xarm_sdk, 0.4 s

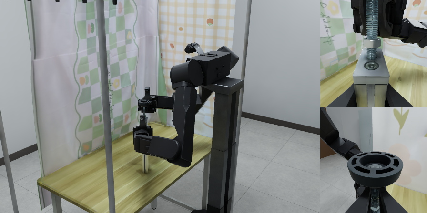R 272 179 361, -45 89 3, 90 45 0, 11. L 270 183 267, 54 -84 1, -84 -54 0, 30. Camera -742 1464 979, 54 -77 -34, -82 -58 0
right.set_servo_cartesian([272.1, 179.3, 360.7, 7.8, -88.3, -71.4])
right.set_gripper_position(92)
left.set_servo_cartesian([270.2, 183.3, 266.7, 36.5, -89.6, 86.4])
left.set_gripper_position(257)

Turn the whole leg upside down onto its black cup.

right.set_servo_cartesian([271.1, 179.7, 357.8, 17.2, -89.6, -80.8])
right.set_gripper_position(0)
left.set_servo_cartesian([270.4, 183.2, 266.7, 38.9, -89.6, 83.9])
left.set_gripper_position(0)
